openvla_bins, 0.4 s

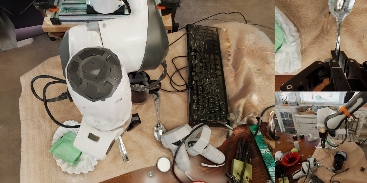R -56 120 549, -1 43 90, 94 -30 15, 11. Camera 641, 1 -45 -89

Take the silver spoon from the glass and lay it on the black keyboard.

128 128 128 128 128 128 1
